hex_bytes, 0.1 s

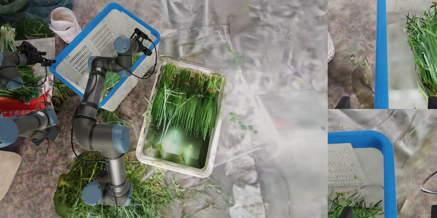R -118 1124 654, 30 84 46, 79 5 -61, 86. L -717 1150 597, 41 79 46, 78 -5 -62, 87. Camera 1537, 0 98 22, 100 0 0

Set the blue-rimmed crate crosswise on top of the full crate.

7EF8038468008008006767F37F8832800800800693
